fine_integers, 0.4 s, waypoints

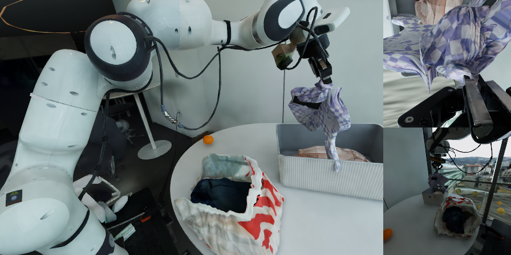R 838 -110 403, 45 -15 -88, 71 66 25, 10. Camera 205 -387 557, 36 84 -40, 86 -46 -20
83847,-10953,40262,11323,23966,729,962

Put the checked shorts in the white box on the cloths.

83580,-10124,23288,12082,25043,-1135,0
